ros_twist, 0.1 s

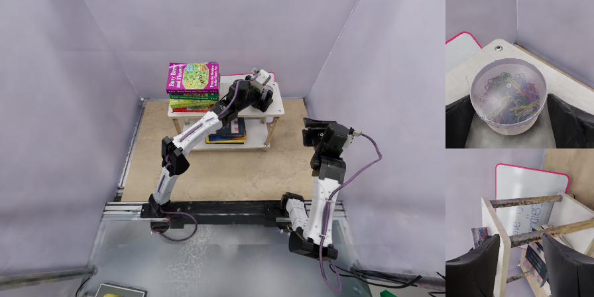R 263 -338 356, 90 -24 -37, -41 -16 -90, 48. L 428 -184 364, 65 -75 -12, -76 -65 0, 82. Camera -176 -3 952, 49 1 -87, 0 -100 -1

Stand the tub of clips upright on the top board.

right_twist: {linear: {x: 0.000, y: 0.000, z: 0.000}, angular: {x: 0.00, y: 0.00, z: 0.00}}
right_gripper: {position: 0.048}
left_twist: {linear: {x: 0.000, y: 0.000, z: 0.000}, angular: {x: 0.00, y: 0.00, z: 0.00}}
left_gripper: {position: 0.083}
